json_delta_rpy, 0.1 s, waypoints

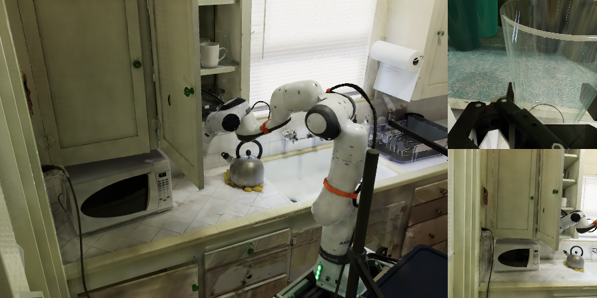R 710 102 447, 92 -20 -33, -21 -98 0, 74. Camera -649 1148 1142, 67 -60 -43, -67 -74 0

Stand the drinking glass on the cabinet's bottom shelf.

{"arm": {"position": {"x": 76.2, "y": -9.1, "z": -11.9}, "rotation": {"roll": 0.3, "pitch": 0.9, "yaw": -1.2}, "grip": 0.37}}
